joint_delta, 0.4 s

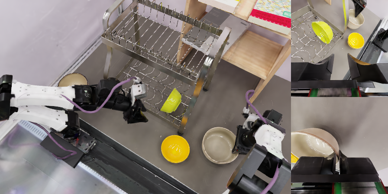R joints -5 96 59 -44 -14 -23, 287 -299 43, 16 24 -96, 35 -92 -17, 8. L joints -47 51 26 0 8 -6, 192 64 146, 51 -75 -43, -77 -62 16, 46. Camera -165 -161 984, 43 27 -86, 53 -85 0

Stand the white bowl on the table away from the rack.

R497503478485515501492 L677685469804752335499
